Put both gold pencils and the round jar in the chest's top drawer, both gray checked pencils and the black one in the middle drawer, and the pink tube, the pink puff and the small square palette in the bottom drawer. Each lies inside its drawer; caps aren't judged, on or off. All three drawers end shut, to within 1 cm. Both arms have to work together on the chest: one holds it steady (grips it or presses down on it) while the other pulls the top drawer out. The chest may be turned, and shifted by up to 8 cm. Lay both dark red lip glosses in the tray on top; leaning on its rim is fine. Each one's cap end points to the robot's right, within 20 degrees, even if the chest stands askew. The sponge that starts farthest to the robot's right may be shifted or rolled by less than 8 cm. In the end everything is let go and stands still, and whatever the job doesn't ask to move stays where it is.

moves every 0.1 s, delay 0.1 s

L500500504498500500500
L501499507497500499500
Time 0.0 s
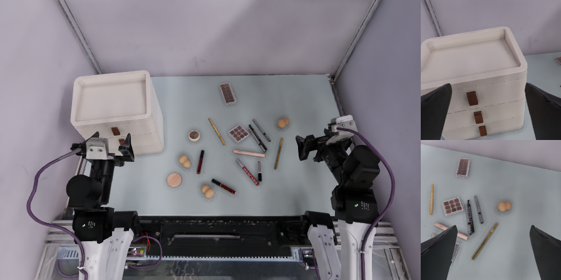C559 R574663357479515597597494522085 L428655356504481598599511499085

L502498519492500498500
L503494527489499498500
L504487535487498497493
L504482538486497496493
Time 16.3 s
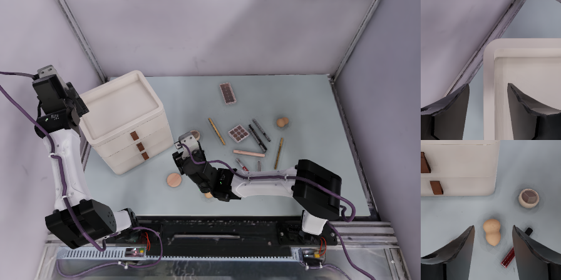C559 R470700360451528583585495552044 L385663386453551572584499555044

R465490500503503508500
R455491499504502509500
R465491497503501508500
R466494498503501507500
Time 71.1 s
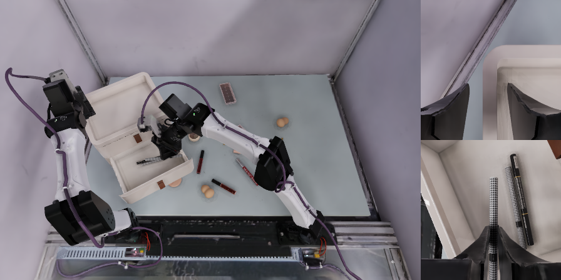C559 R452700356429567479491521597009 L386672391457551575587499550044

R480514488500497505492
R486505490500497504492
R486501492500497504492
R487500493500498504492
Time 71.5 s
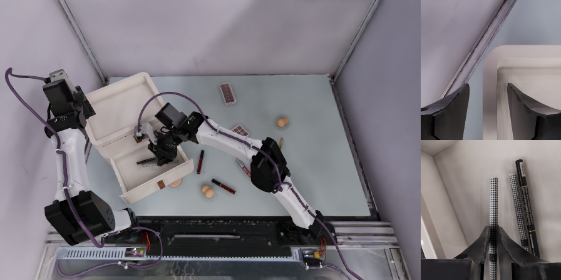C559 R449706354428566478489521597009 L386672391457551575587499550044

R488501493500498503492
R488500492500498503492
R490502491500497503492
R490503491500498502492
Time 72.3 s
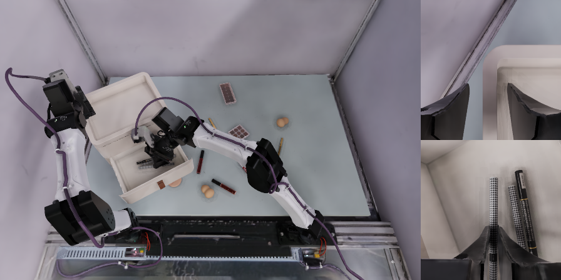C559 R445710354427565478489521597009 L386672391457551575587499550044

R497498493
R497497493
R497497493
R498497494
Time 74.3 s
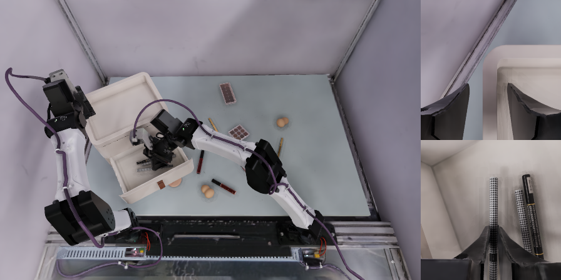C559 R444710352427564476487521597009 L386672391457551575587499550044

R501492501500500500513
R502487501
R510474504
R518465506
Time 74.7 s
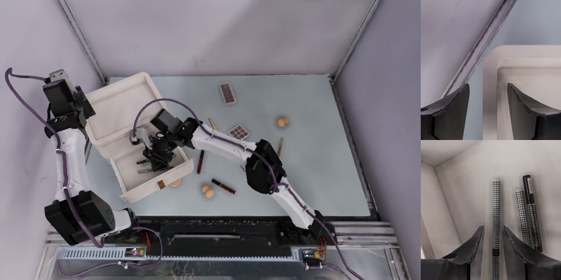C559 R444707351427564476487521597022 L386672391457551575587499550044

R526459507
R533453510
R528453507504504502500
R521454501507508503500
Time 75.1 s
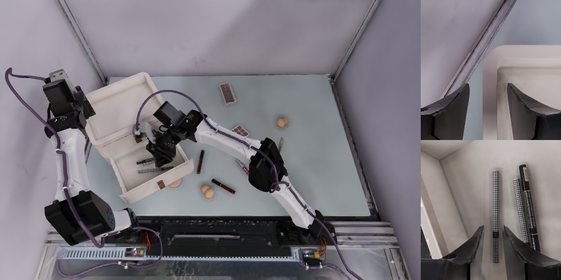C559 R450702355428566476490524596022 L386672391457551575587499550044

R514461489510514504500
R509471483511520504500
R504480476512525504507
R500481476514528507507
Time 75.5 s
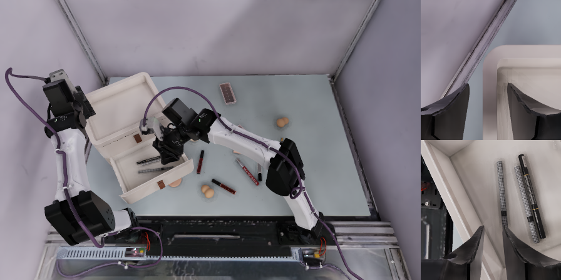C559 R456694348426566488501518598023 L386672391457551575587499550044

R500480479515531509510
R503480484515533511506
R504481488515534513509
R506484490515535514506
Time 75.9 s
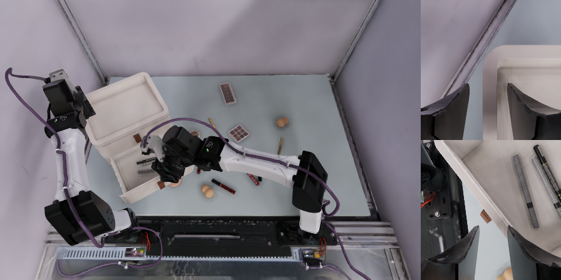C559 R458693335424564511521507598035 L386672391457551575587499550044

R507490494515535514510
R508495496515535515506
R508501501514536516509
R508504504514536517506
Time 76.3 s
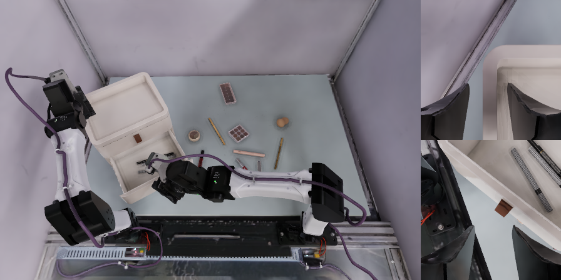C559 R460697326425556536542498591045 L386672391457551575587499550044

R505507509514536518505
R503508512514535519500
R502505515511529516500
R502512516510526513500
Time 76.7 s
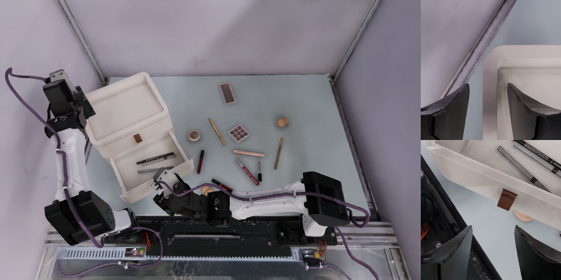C559 R459701324430541558563496578049 L386672391457551575587499550044

R503514516509524511500
R503514514508522510500
R504514511507520508500
R507510510506516506500
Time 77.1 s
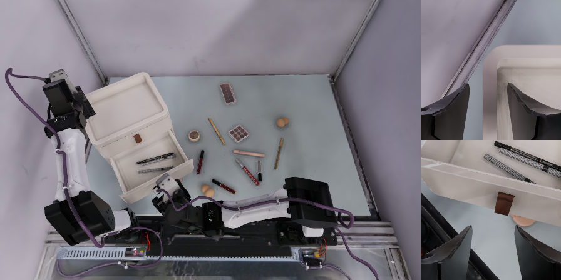C559 R458705326437532570574497568049 L386672391457551575587499550044

R507507511506515506500
R507507512506515506500
R506510512507516506500
R506513511507516505500
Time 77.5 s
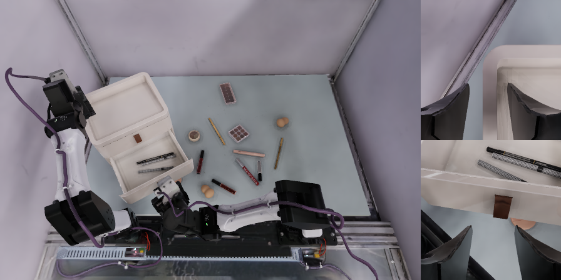C559 R457706327441526576579500561049 L386672391457551575587499550044

R506511510507516505500
R506506508505514504500
R507500507504511504500
R506497506503509504500
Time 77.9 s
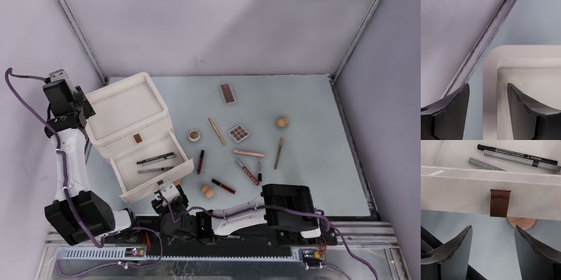C559 R457710329447523581583499555049 L386672391457551575587499550044

R505495505503508504500
R506496504503507502500
R506498504503507501500
R505499503502506501500
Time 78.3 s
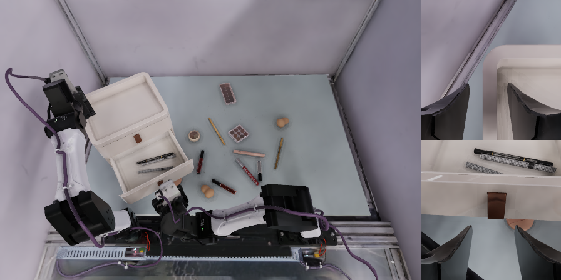C559 R457709329448520583585500553049 L386672391457551575587499550044

R504500503502505501500
R502499502501503501500
R501498501
R500498500
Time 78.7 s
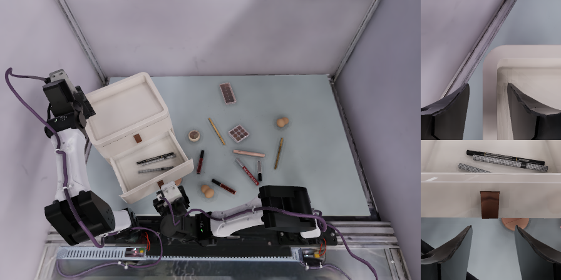C559 R458709330452519586587500549049 L386672391457551575587499550044

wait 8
R497500503
R495500506
R491501513
R487503519
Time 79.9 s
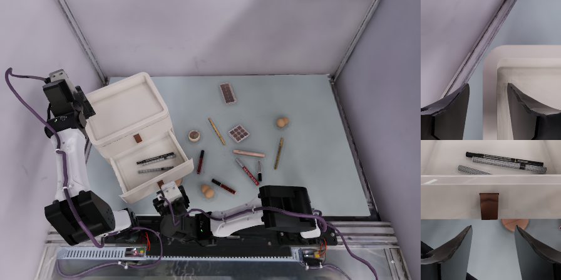C559 R458708330451518586587501549049 L386672391457551575587499550044

R485506524
R486508529
R482506534501499497500
R478504538501498497500
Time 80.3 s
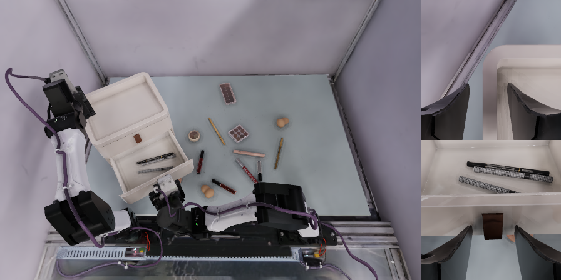C559 R453709337452518586588502548049 L386672391457551575587499550044

R482503530501498498500
R483503533501498498500
R482503535501498498500
R482502530501498498500
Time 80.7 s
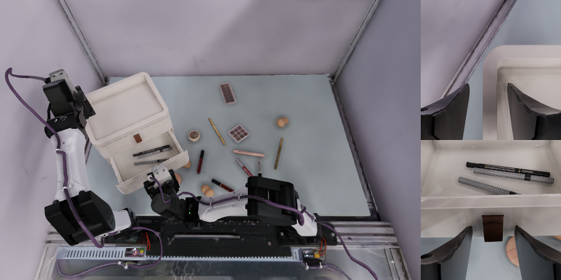C559 R448709345452518586587502548049 L386672391457551575587499550044

R481503536501498497500
R482503538500498497500
R484504532500498496500
R484506536500498496500
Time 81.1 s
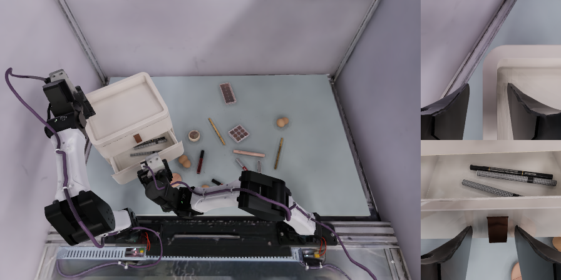C559 R441708355452517586587504548049 L386672391457551575587499550044

R484508537500498495500
R483508535501498495500
R486509533500498495500
R491509526500498494500
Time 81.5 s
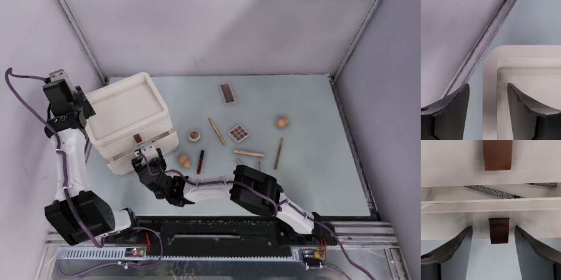C559 R435707365451516586587505549049 L386672391457551575587499550044

R493509522500498494500
R495509518500498494500
R496510517500498495500
R498510514500498495500
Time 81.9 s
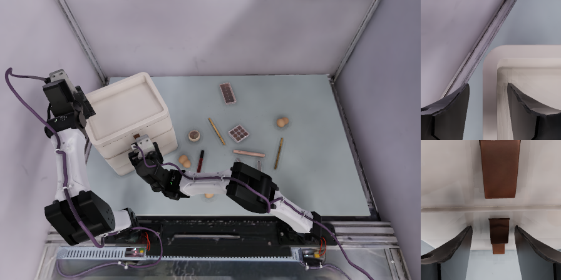C559 R433707369451517586587504549049 L386672391457551575587499550044

R499509511500499495500
R501510509500499495500
R501509509500499496500
R501509509500499497500
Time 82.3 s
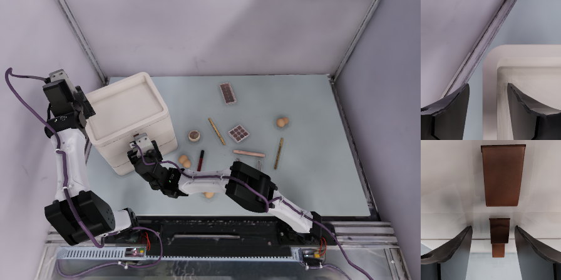C559 R432707370451517585587503549049 L386672391457551575587499550044

R501509510500499497500
R503509505500499497500
R507507501
R513504491
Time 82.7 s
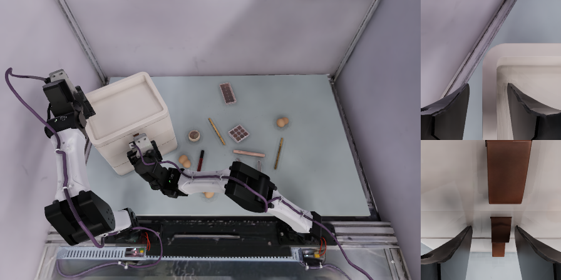C559 R432708370451518585587501550049 L386672391457551575587499550044

R519503482
R521495478
R518474476502501503500
R510441480506501509495
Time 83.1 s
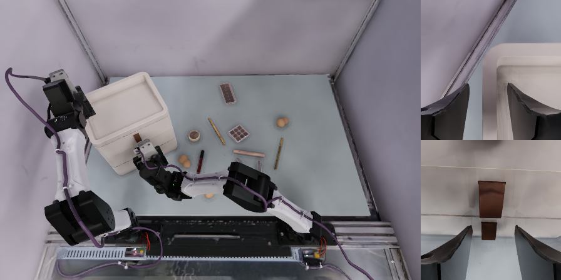C559 R437718368452524584586495551049 L386672391457551575587499550044

R507422482508501511495
R508413484509502511493
R511412486510502510500
R511431488508502508500
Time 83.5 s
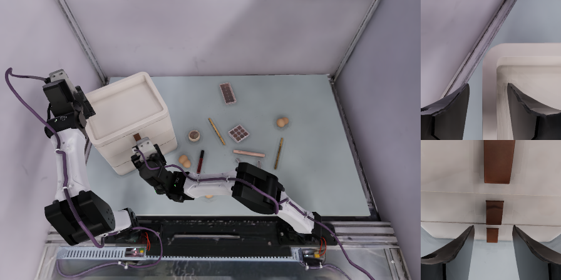C559 R437701365450516585586498551042 L386672391457551575587499550044

R509450489505502506500
R508466491503502505500
R507476491502502504500
R506477491502502504500
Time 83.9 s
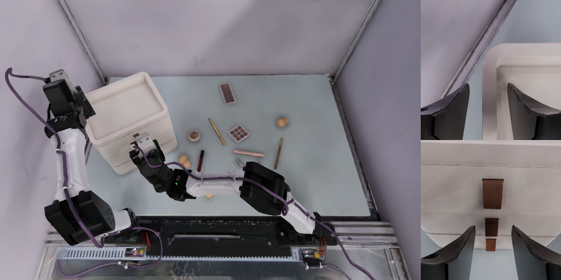C559 R438694365450512586586498551042 L386672391457551575587499550044

R506477491502502504500
R506478492502501504500
R505481494501501504500
R505490498
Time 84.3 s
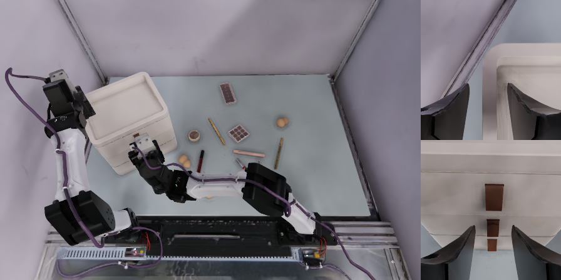C559 R438688362450508586587500550042 L386672391457551575587499550044

R503503501
R501513501
R500515501499499497500
R498511501
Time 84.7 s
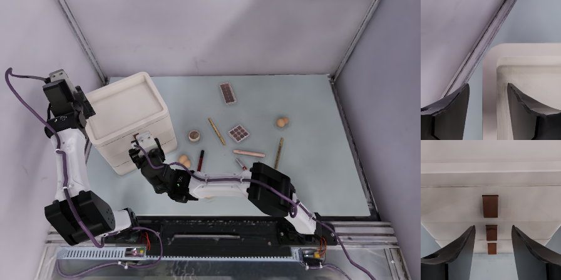C559 R440686362451507587587501549042 L386672391457551575587499550044

R498508501
R497506501
R497506501
R497506501
R497506500
R497506500
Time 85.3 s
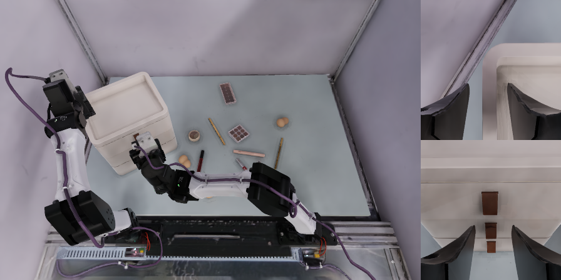C559 R440687362451508587587501550042 L386672391457551575587499550044

R497505499
R498505500
R499504500
hold
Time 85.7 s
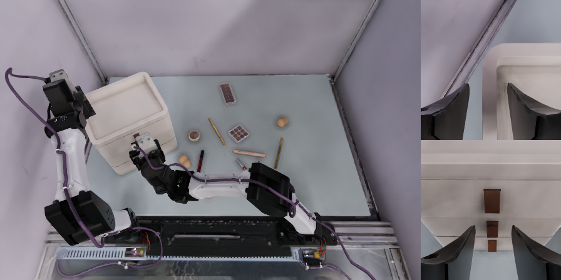C559 R439688362450508586586500550042 L386672391457551575587499550044

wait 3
R498499504 L499500502
R495499507 L499499504
R492499512 L499499503
R489497516500501501500 L499499503
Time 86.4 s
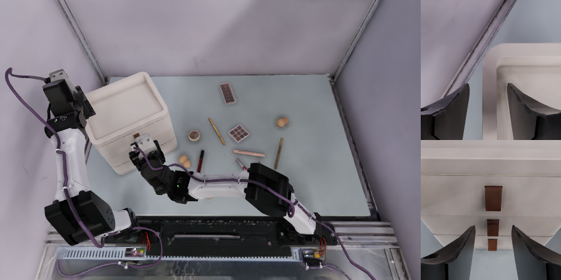C559 R438690362450509586586500551042 L386672391457551575587499550044

R490493518 L499499503
R493491515 L499498503
R495492511 L499499503
R494493509 L499498503
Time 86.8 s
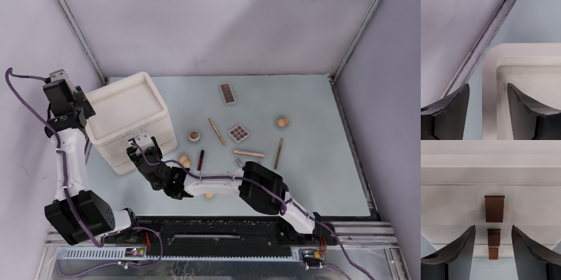C559 R436690367450509586587500550042 L386672391458551575587499550044

R494493510 L499497502
R495494510 L499496501
R496494510500501500493 L500496501
R496493509500501500493 L500498500
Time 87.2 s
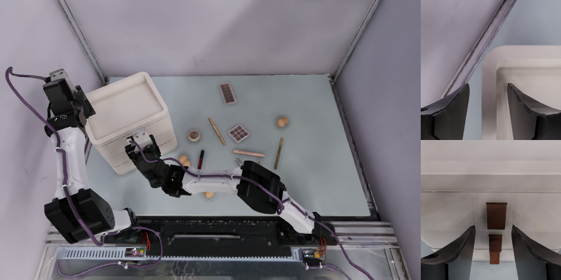C559 R434691368450509586587500550041 L386672392457551575587499550044

R497493507501500500495
R498493505
R500493504
R500493504
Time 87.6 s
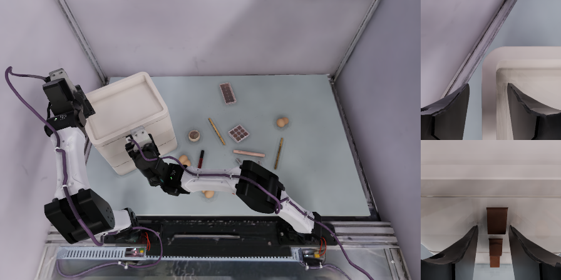C559 R434690369450509586587501550036 L386671392457551575587499550044

R500493504
R500493504
R500493504
R500494503
R500497501
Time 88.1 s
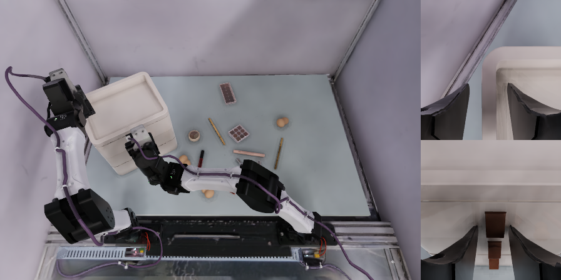C559 R434689370450508586587501550036 L386671392457551575587499550044

hold
hold
hold
hold
